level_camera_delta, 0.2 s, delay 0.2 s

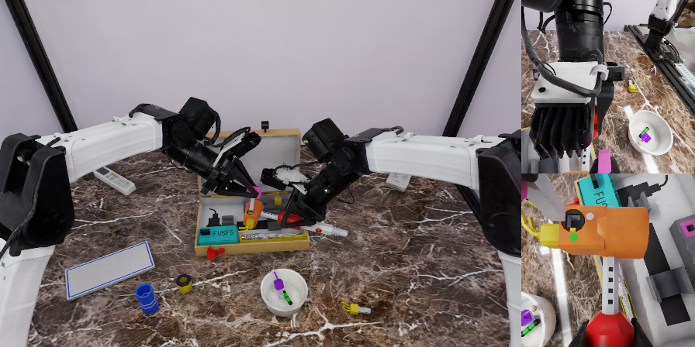R 51 564 514, -60 80 1, 22 15 96, 30. L -21 486 516, 84 46 -29, -23 -18 -96, 7. Camera 663, -1 65 76, 100 1 0

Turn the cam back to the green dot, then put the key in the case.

R506497503495512502488 L494505509501486500494
